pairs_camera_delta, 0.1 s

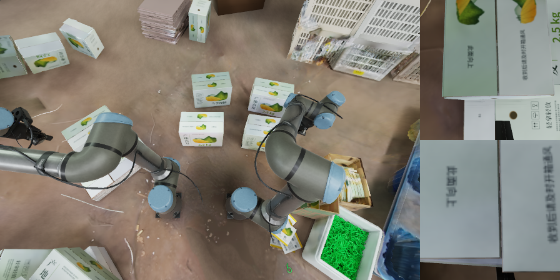R 491 -47 1130, -29 45 84, 17 -84 51, 0. L -767 -9 915, 25 23 94, 68 65 -34, 0. Camera 1151, 0 -46 -89

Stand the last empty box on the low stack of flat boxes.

R: position x=-4 y=+1 z=-1 rotation rx=+0.0 ry=-0.1 rz=+0.0 grip=-1 | L: position x=+0 y=+0 z=+0 rotation rx=+0.0 ry=-0.1 rz=+0.0 grip=+1
